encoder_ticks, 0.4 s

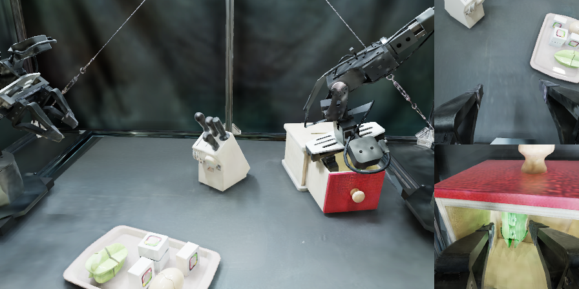R joints -17 -3 45 -12 61 -109, 106 -271 50, 12 -26 -96, -17 95 -28, 38. L joints -6 -77 68 12 50 -16, 16 291 182, 6 -76 -65, -100 -9 1, 69. Camera -583 -35 416, 92 6 -40, 7 -100 0
1857,2011,2558,1907,2746,806,38,1978,1177,2816,2184,2618,1865,69

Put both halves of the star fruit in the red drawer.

1842,1883,2566,1971,2760,745,38,1978,1177,2816,2184,2618,1865,69
